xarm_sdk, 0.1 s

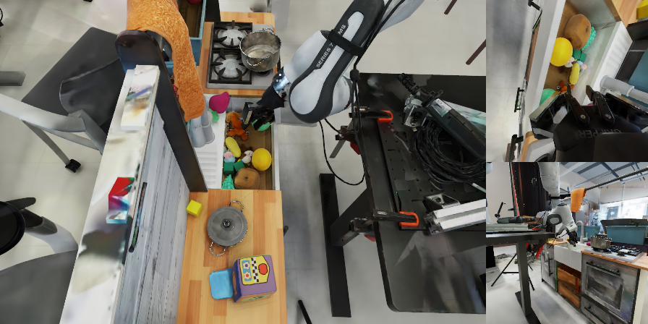R 620 -152 16, 49 12 -86, 79 35 50, 43. Camera 619 362 786, 2 -46 -89, -100 -6 1
arm.set_servo_cartesian([619.9, -152.3, 16.2, 149.8, 4.3, 111.1])
arm.set_gripper_position(411)

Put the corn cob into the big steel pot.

arm.set_servo_cartesian([636.6, -148.0, -15.3, 149.9, 1.2, 105.4])
arm.set_gripper_position(403)
